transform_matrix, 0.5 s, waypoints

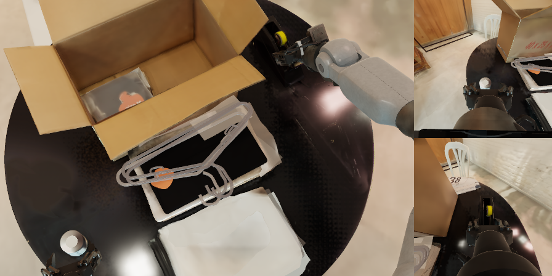R 718 -508 70, 64 1 -77, 1 -100 0, 59. L 470 243 103, 70 -10 -70, -14 -99 0, 88. Camera 142 51 1294, 33 -18 -93, -47 -88 0
right matrix: 0.771 0.012 0.637 0.718 0.009 -1.000 0.008 -0.508 0.637 -0.001 -0.771 0.070; gripper: 0.059
left matrix: 0.697 -0.145 0.702 0.470 -0.101 -0.989 -0.103 0.243 0.710 0.001 -0.705 0.103; gripper: 0.088

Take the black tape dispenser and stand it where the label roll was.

right matrix: 0.771 0.003 0.637 0.729 0.002 -1.000 0.002 -0.510 0.637 0.000 -0.771 0.060; gripper: 0.018
left matrix: 0.697 -0.143 0.703 0.472 -0.102 -0.990 -0.100 0.247 0.710 -0.002 -0.705 0.093; gripper: 0.089
